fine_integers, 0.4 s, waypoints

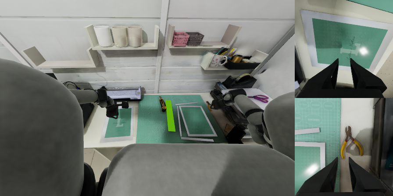R 536 -482 43, 37 1 -93, 4 -100 1, 29. L 431 277 65, 3 -8 -100, -97 -25 0, 32. Base. Camera 64 59 626, 70 -1 -72, 0 -100 1
53584,-48236,4253,30833,698,5904,2890,43138,27740,6462,24502,-18892,1038,3220,0,0,0

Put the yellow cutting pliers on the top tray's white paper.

54294,-47949,2375,30865,687,5809,2930,43131,27731,6456,24490,-18894,1022,3188,-5,-2,-2
